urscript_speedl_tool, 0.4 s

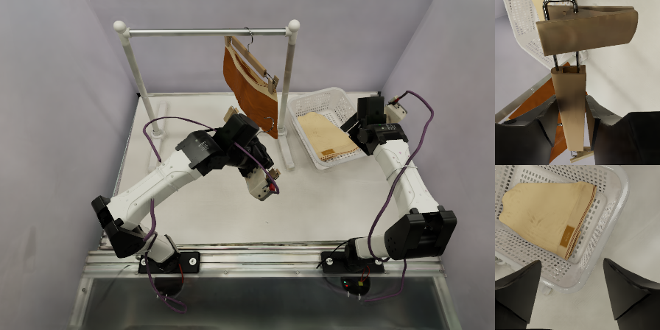R 361 739 531, 37 70 62, 67 26 -70, 72. L 31 664 419, 59 75 28, -66 66 -36, 28. Camera 971, -1 87 50, 100 1 0

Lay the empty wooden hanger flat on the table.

speedl(in_tool([-0.044, 0.020, 0.071, -0.48, -0.57, 0.34]), a=5) # right
rq_move(43) # right
speedl(in_tool([0.132, 0.100, 0.226, -0.87, 0.00, 0.00]), a=5) # left
rq_move(255) # left
